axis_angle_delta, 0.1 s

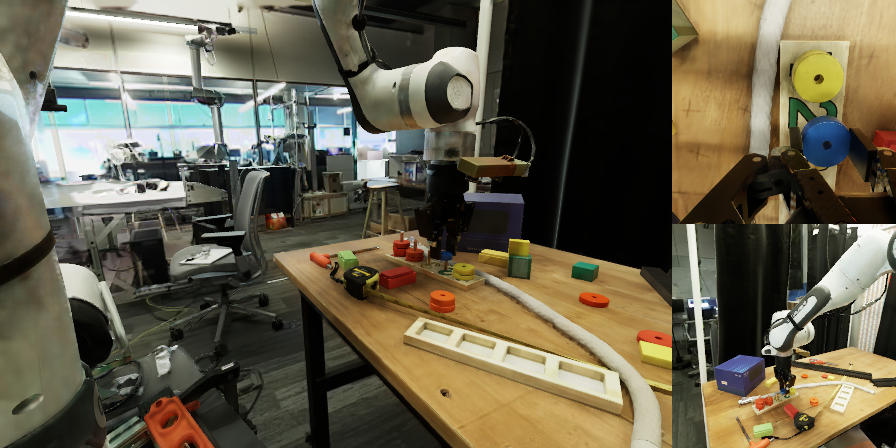R 602 29 51, -2 0 -100, -99 14 2, 36. Camera 63 -302 246, 62 75 -22, 76 -65 -3

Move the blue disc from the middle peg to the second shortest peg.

position: -0.1 -0.3 -0.1; rotation: 0.06 -0.94 0.35 1.1; gripper: 0.0
